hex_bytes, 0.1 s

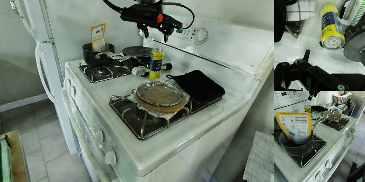R 91 150 653, 29 86 42, -81 -1 58, 88. Camera 353, 3 53 85, 100 -5 0

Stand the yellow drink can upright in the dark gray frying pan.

7F680C83F80080080000A
